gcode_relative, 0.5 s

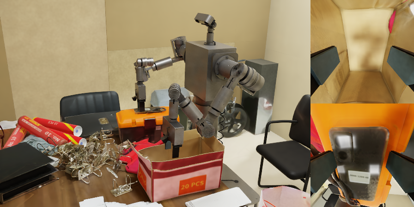R 371 -156 204, 2 15 -99, -15 -98 -15, 82. L 398 405 193, 3 0 -100, -1 -100 0, 82. Camera 942 1680 934, -32 -88 -34, -94 34 0

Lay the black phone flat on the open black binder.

T1 G91 G1 X0.1 Y2.9 Z-1.7 A-1.8 B0.4 C-0.3 S82.0
